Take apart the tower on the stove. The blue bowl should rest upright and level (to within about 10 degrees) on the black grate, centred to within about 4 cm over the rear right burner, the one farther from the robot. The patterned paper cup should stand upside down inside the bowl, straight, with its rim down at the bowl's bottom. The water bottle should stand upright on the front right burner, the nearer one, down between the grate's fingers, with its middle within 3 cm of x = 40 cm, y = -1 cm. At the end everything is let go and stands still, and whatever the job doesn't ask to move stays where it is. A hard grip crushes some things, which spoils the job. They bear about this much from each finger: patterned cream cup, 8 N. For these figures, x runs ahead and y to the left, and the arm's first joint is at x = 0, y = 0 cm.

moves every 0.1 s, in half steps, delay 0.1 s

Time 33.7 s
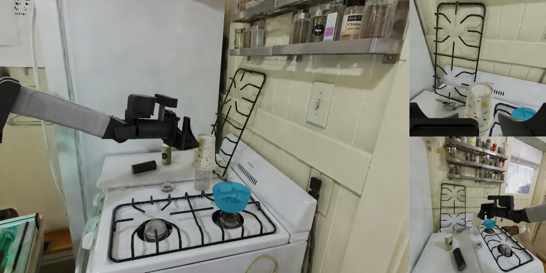C518 R497569440579515560561500420073

R563494540504506496500
R557496536504504496500
R547498530
R539498527
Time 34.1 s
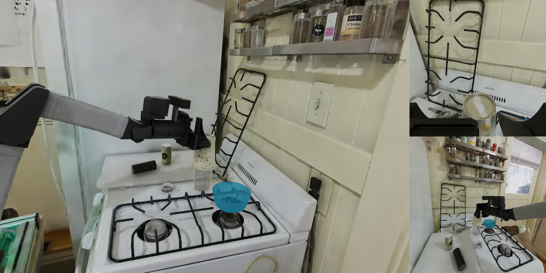C518 R505570446580514559559500420073

R529494519
R520490513
R514488508
R512488508
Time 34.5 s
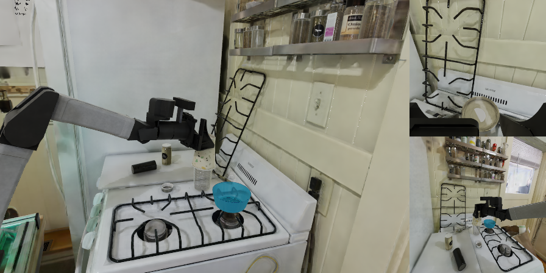C518 R507571448580514559559500420073

R512488508
R510492506
R506496504
hold
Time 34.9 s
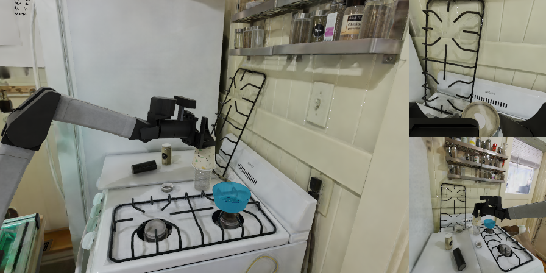C518 R508570448580512559559500419073

hold
hold
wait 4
R500500500500500500494
R500500500500500500494
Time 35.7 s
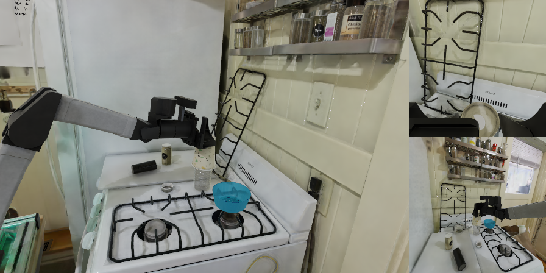C518 R508570449580512558559500419071

hold
R498500500
R500500500500500500496
hold
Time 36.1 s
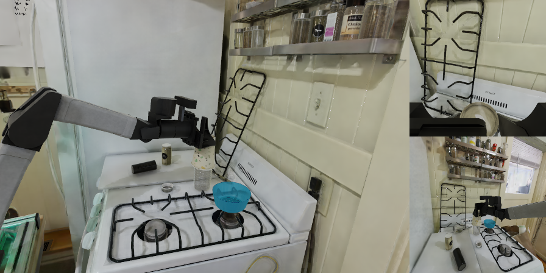C518 R508570449580512558559500419065

hold
hold
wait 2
R500480500
R498460498
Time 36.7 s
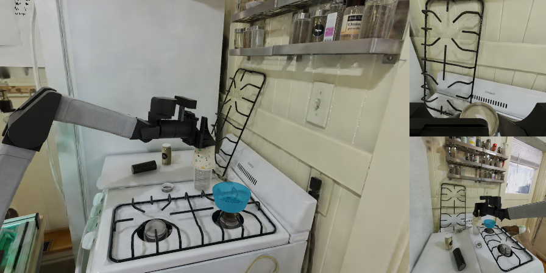C518 R508570448580513558559500419063

R498420498
R496388496504500494500
R494362496508500490500
R492352494508500490500
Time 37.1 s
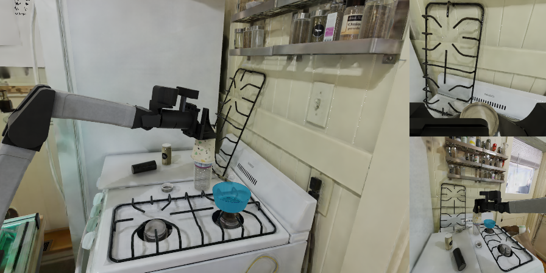C518 R509559449580515558559500419063

R495350482506502490500
R503350474508502490500
R532402435506510488500
R566460396502518490500
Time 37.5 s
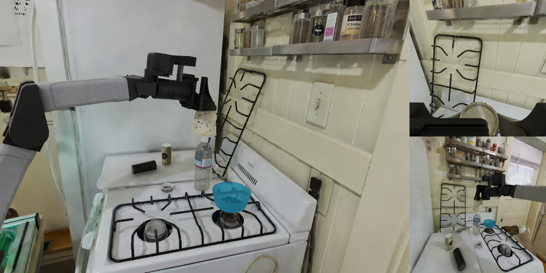C518 R508533446581507558558501418063

R587522365496524496500
R589536357496524496500
R568574378494518498500
R547590398496512496500
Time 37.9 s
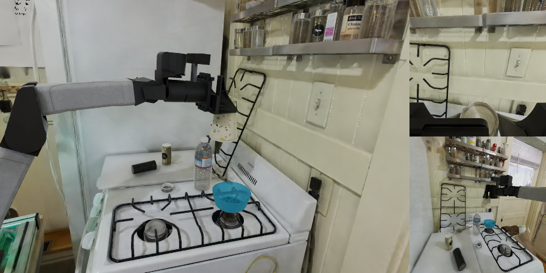C518 R526539423591504542542500409063

R518616437494504498500
R497624464
R481604485496494498500
R478588493496494498500
